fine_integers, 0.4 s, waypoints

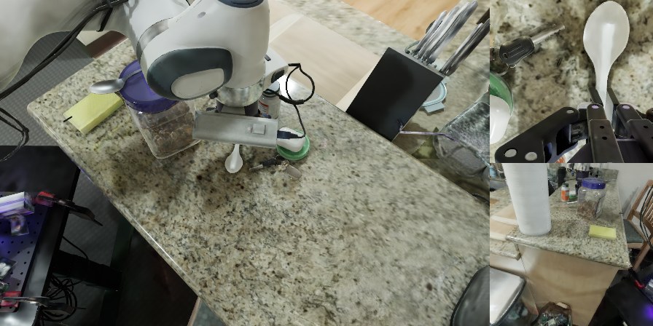R 667 188 19, -2 1 -100, -99 13 2, 9. Camera 694 -164 596, -2 45 -89, 100 1 -1
66688,18767,1868,20685,-23477,-332,943

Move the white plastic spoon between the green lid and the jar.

67132,18852,1599,20453,-23831,-101,0
